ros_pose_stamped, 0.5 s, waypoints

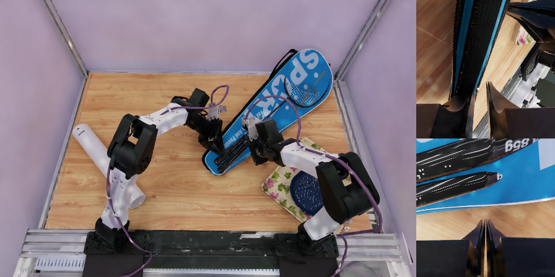R 313 -160 32, 48 27 -84, 49 -87 0, 0. L 320 -35 71, -18 -74 -64, -28 -59 76, 12. Camera -162 14 982, 50 0 -86, 1 -100 1
right_pose: {position: {x: 0.3127, y: -0.1595, z: 0.0318}, orientation: {x: -0.927, y: -0.243, z: -0.277, w: 0.073}}
right_gripper: {position: 0.0000}
left_pose: {position: {x: 0.3199, y: -0.0352, z: 0.0708}, orientation: {x: 0.891, y: -0.167, z: -0.021, w: 0.421}}
left_gripper: {position: 0.0116}

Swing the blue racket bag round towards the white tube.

right_pose: {position: {x: 0.2964, y: -0.1679, z: 0.0286}, orientation: {x: -0.944, y: -0.246, z: -0.213, w: 0.058}}
left_pose: {position: {x: 0.2747, y: -0.0159, z: 0.0551}, orientation: {x: 0.883, y: -0.097, z: -0.034, w: 0.457}}
left_gripper: {position: 0.0000}
